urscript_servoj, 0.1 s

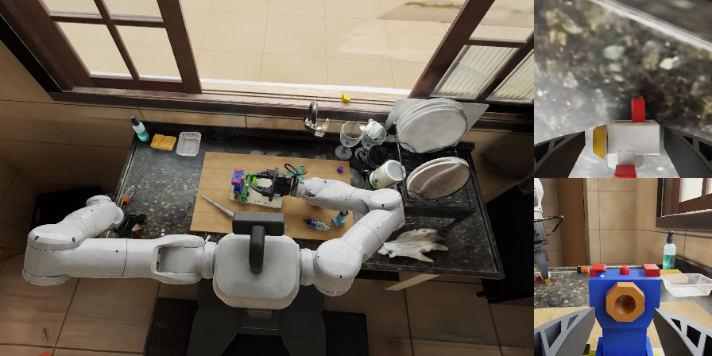R joints -16 -44 -29 -93 74 -38 26, 386 49 113, 13 99 1, 99 -13 -1, 42. L joints 73 33 -22 -112 59 -30 3, 196 510 27, 17 -6 -98, -35 93 -12, 66. Camera -178 -25 1209, 47 2 -88, 6 -100 1
servoj([-0.2777, -0.7746, -0.4997, -1.6231, 1.2839, -0.6630, 0.4457]) # right
rq_move(136) # right
servoj([1.2741, 0.5751, -0.3827, -1.9467, 1.0338, -0.5234, 0.0446]) # left
rq_move(66) # left

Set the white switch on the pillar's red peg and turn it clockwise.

rq_move(135) # right
servoj([1.2759, 0.5726, -0.3792, -1.9499, 1.0356, -0.5134, 0.0340]) # left
rq_move(180) # left
